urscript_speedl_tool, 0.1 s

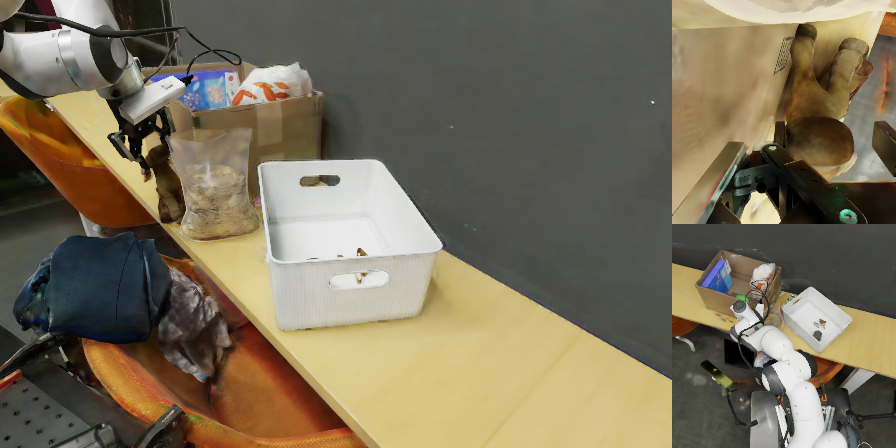R -389 395 873, 13 96 25, -54 28 -79, 66. Camera 549, 2 54 84, 100 -5 0

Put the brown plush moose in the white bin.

speedl(in_tool([0.000, 0.000, 0.000, 0.00, 0.00, 0.00]), a=5)
rq_move(67)
